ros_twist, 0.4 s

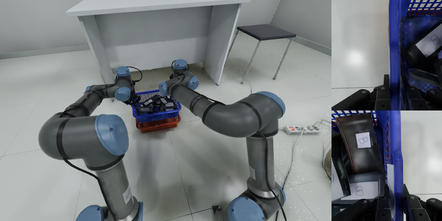R 721 -104 208, 17 3 -99, 15 -99 0, 17. L 670 219 207, 17 2 -99, 15 -99 0, 17. Camera -80 -12 894, 70 0 -71, -4 -100 -3

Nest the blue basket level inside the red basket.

right_twist: {linear: {x: 0.004, y: -0.001, z: -0.054}, angular: {x: 0.00, y: 0.00, z: 0.00}}
right_gripper: {position: 0.000}
left_twist: {linear: {x: 0.005, y: -0.001, z: -0.055}, angular: {x: 0.00, y: 0.00, z: 0.00}}
left_gripper: {position: 0.000}
